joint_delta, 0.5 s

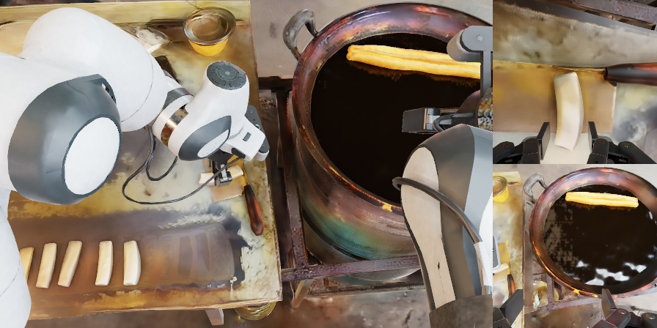R joints -6 -64 -5 -160 0 125 -9, 349 -302 444, 49 0 -87, -1 -100 0, 90. L joints -13 26 -9 -131 21 151 30, 464 56 35, -3 10 -99, -94 -33 -1, 48. Camera -3 -42 970, 47 3 -88, 6 -100 0

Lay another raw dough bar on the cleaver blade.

L516365538288379552262499
